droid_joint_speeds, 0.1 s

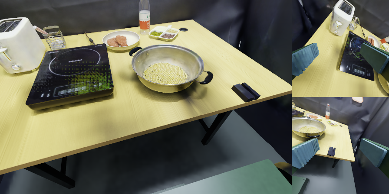R joints 144 15 -42 -135 123 104 38, 263 -479 243, 93 -4 -37, 9 -95 31, 86. L joints -13 55 -46 -122 -74 123 -98, 541 369 234, 76 -1 -65, 30 -88 36, 86. Torso joints 388. Base. Head -14 47. Camera 144 -17 389, 66 -16 -74, -25 -97 -1

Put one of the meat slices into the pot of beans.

[0.00, 0.00, 0.00, 0.00, 0.00, 0.00, 0.00, 0.00, 0.00, 0.00, 0.00, 0.00, 0.00, 0.00, 0.00, 0.00, 0.000, 0.048, 0.016, 0.00, 0.00, 0.00]
